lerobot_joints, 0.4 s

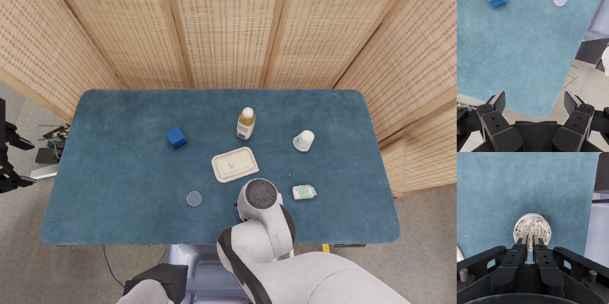R joints -13 -1 43 -161 6 158 65, 324 -71 70, -3 1 -100, -100 -8 3, 7. L joints 13 -30 10 -127 5 98 42, 355 429 429, 0 1 -100, -91 -41 -1, 76. Camera 254 -7 852, 35 2 -94, 8 -100 0
{"right_j1.pos": -12.9, "right_j2.pos": -1.1, "right_j3.pos": 42.6, "right_j4.pos": -160.5, "right_j5.pos": 5.5, "right_j6.pos": 158.0, "right_j7.pos": 64.5, "right_grip.pos": 8, "left_j1.pos": 13.4, "left_j2.pos": -29.9, "left_j3.pos": 10.4, "left_j4.pos": -127.5, "left_j5.pos": 5.4, "left_j6.pos": 98.1, "left_j7.pos": 42.3, "left_grip.pos": 89}

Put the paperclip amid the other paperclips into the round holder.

{"right_j1.pos": -13.7, "right_j2.pos": -2.0, "right_j3.pos": 43.1, "right_j4.pos": -162.0, "right_j5.pos": 4.0, "right_j6.pos": 160.5, "right_j7.pos": 65.8, "right_grip.pos": 0, "left_j1.pos": 13.4, "left_j2.pos": -29.9, "left_j3.pos": 10.4, "left_j4.pos": -127.5, "left_j5.pos": 5.4, "left_j6.pos": 98.1, "left_j7.pos": 42.3, "left_grip.pos": 89}
